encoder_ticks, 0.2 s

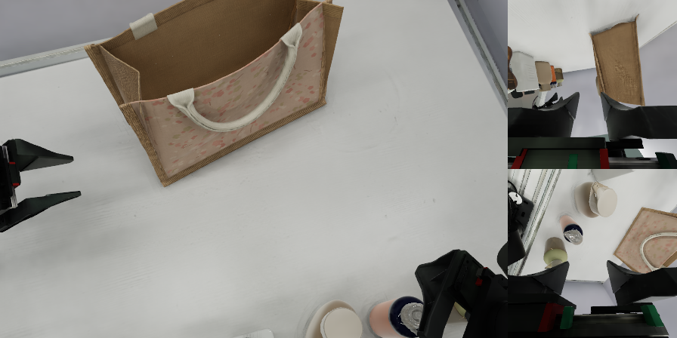R joints 25 52 70 -86 -15 -104, 152 -221 242, 19 39 -90, 70 59 40, 83. L joints 6 123 113 -77 42 -83, 435 209 191, 11 -67 -73, 99 1 14, 44. Camera 163 4 818, 33 -8 -94, -25 -97 -1
2331,2644,2842,1065,1874,861,83,2117,3443,3332,1175,2530,1102,44

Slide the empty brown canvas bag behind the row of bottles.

done
